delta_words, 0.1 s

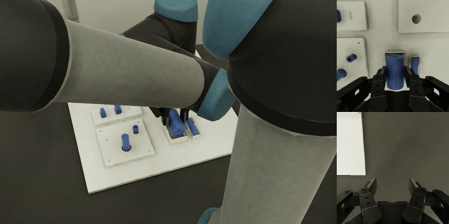R 270 596 602, 0 100 0, 94 0 33, 58. L 12 658 599, 0 100 0, 95 0 31, 31. Camera 716, 0 73 68, 100 0 0

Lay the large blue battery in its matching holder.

R right 0 tipaway 0 close 1 L down 9 near 1 tipaway 0 close 31
